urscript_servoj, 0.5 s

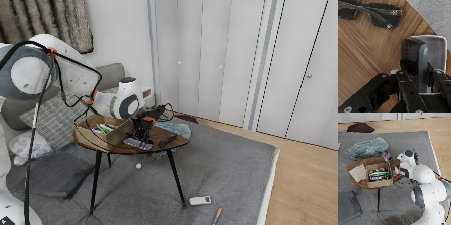R joints -2 9 0 -127 -2 149 -82, 613 -15 54, 28 -2 -96, -95 11 -28, 28. Camera -84 -475 567, 83 38 -41, 42 -91 -1
servoj([-0.0266, 0.1489, 0.0050, -2.2106, -0.0400, 2.6079, -1.4265])
rq_move(173)

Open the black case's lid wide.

servoj([-0.0232, 0.2184, 0.0089, -2.0158, -0.0349, 2.3640, -1.4355])
rq_move(255)
